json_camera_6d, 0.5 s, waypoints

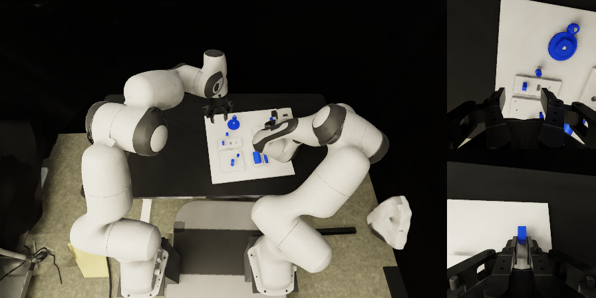R 249 -134 1360, -13 -24 96, 98 -15 10, 11. L -20 -137 1229, 4 64 77, 96 -23 14, 48. Camera 1140, 1 -50 -86
{"right": {"position": [0.249, -0.134, 1.360], "rotation": [-0.119, -0.959, -0.257, 0.984, -0.148, 0.096], "gripper": 0.011}, "left": {"position": [-0.020, -0.137, 1.229], "rotation": [-0.264, -0.735, 0.624, 0.964, -0.228, 0.139], "gripper": 0.048}}

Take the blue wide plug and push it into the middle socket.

{"right": {"position": [0.249, -0.142, 1.345], "rotation": [-0.114, -0.957, -0.266, 0.985, -0.145, 0.098], "gripper": 0.000}, "left": {"position": [-0.013, -0.137, 1.229], "rotation": [-0.294, -0.716, 0.634, 0.954, -0.256, 0.153], "gripper": 0.027}}
